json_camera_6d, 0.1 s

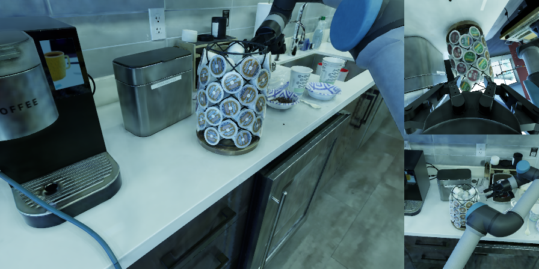R 160 -247 720, -47 71 -52, 81 11 -58, 60. Camera 402, 2 -84 -54
{"arm": {"position": [0.160, -0.247, 0.720], "rotation": [0.353, 0.697, 0.624, 0.807, 0.112, -0.580], "gripper": 0.060}}

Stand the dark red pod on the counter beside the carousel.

{"arm": {"position": [0.157, -0.245, 0.719], "rotation": [0.351, 0.708, 0.613, 0.808, 0.101, -0.580], "gripper": 0.060}}
